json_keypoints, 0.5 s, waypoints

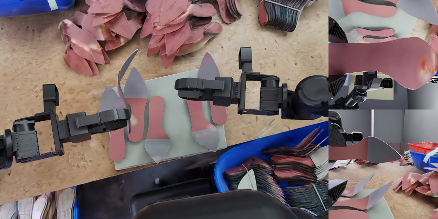R 376 -71 218, 36 91 -21, -2 -21 -98, 56. L 324 85 221, 8 -96 -26, 0 -26 97, 54. Camera 165 17 760, 29 -6 -96, -21 -98 0
{"right": {"points": [332.5, -180.3, 242.5, 376.8, -63.2, 254.8, 375.5, -79.4, 180.9]}, "left": {"points": [314.6, 200.1, 251.8, 324.1, 75.0, 256.8, 324.1, 94.1, 185.1]}}

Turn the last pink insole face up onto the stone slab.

{"right": {"points": [338.0, -192.0, 238.0, 380.4, -77.1, 266.6, 380.0, -83.0, 191.1]}, "left": {"points": [322.2, 163.0, 245.1, 325.2, 41.0, 255.2, 325.5, 46.6, 207.3]}}
